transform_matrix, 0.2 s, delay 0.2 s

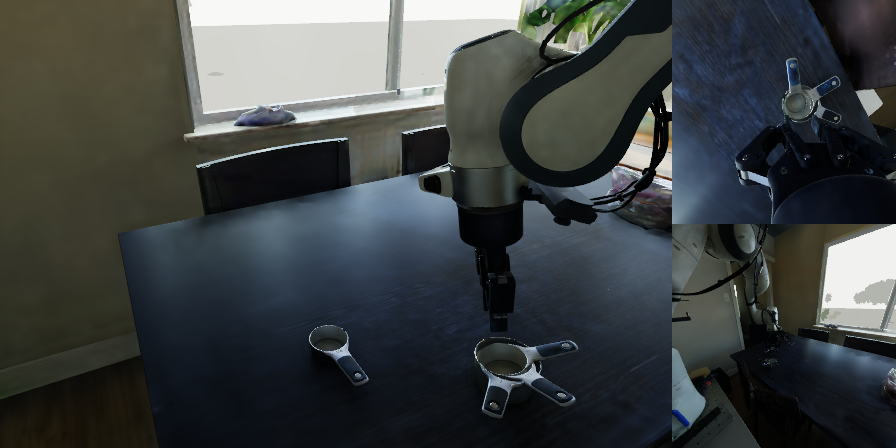R 530 93 110, -15 -12 -98, -81 58 5, 43. Camera 202 507 486, 79 -42 -45, -47 -88 0
matrix: -0.566 -0.812 -0.145 0.530 -0.805 0.582 -0.118 0.093 0.180 0.050 -0.982 0.110; gripper: 0.043

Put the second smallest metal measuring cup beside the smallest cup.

matrix: -0.396 -0.904 -0.158 0.501 -0.899 0.417 -0.132 0.046 0.186 0.090 -0.978 0.116; gripper: 0.042
